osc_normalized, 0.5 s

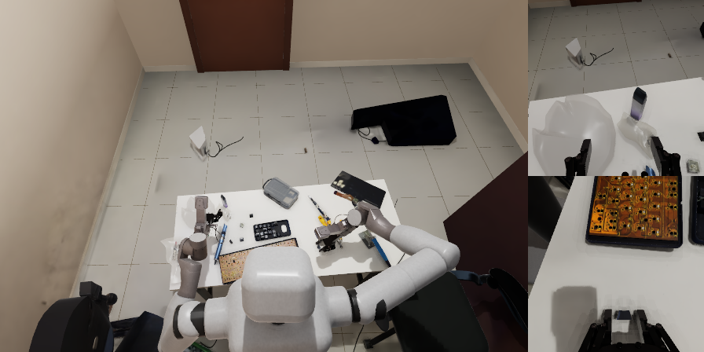R 311 -231 15, -14 52 -84, 97 24 -1, 30. L 472 243 131, 82 -10 -57, -12 -99 -1, 70. Camera -116 24 1296, 54 -2 -84, -8 -100 -2

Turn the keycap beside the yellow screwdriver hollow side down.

[-0.007, 0.021, -0.003, -0.540, -0.131, -0.008, 0.13, 0.000, 0.000, 0.000, 0.000, 0.000, 0.000, -1.00]
